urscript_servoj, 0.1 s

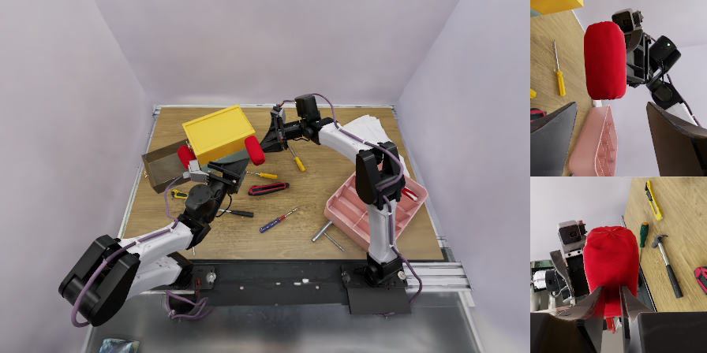R joints 24 126 99 -11 -67 47, 384 54 189, -10 97 -24, 15 -22 -96, 14. L joints -34 66 14 51 -13 -79, 304 113 197, 94 -35 -1, -5 -18 98, 72. Camera -111 44 854, 50 -1 -87, -1 -100 0
servoj([0.4272, 2.1993, 1.7328, -0.1963, -1.1695, 0.8130]) # right
rq_move(213) # right
servoj([-0.5878, 1.1481, 0.2447, 0.8947, -0.2280, -1.3858]) # left
rq_move(42) # left

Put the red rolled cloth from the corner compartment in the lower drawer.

servoj([0.4438, 2.2112, 1.7795, -0.1092, -1.1972, 0.8710]) # right
rq_move(255) # right
rq_move(41) # left
